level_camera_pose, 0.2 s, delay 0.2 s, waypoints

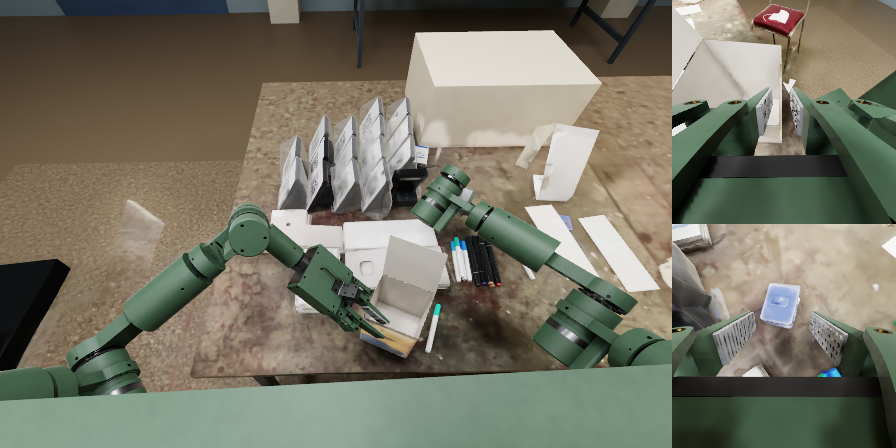R 331 737 596, 30 84 45, 84 0 -54, 66. L 82 657 218, 68 67 -30, -39 -1 -92, 22. Base. Head -2 54. Camera 789, -1 81 59, 100 1 0
R583684399530584545584500446066 L521664304568567470461499408022 B500500500 E500500

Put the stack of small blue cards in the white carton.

R584687401530584546584500446070 L519662305568568471461499408026 E501499
